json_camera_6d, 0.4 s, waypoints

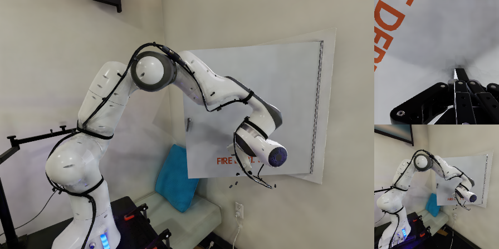R 271 74 915, -5 -8 100, -57 -82 -10, 0. Camera 519, -6 -98 -20
{"arm": {"position": [0.271, 0.074, 0.915], "rotation": [-0.822, 0.569, 0.002, -0.566, -0.818, -0.099], "gripper": 0.000}}

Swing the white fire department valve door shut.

{"arm": {"position": [0.311, 0.053, 0.989], "rotation": [-0.823, 0.568, 0.011, -0.567, -0.820, -0.079], "gripper": 0.000}}
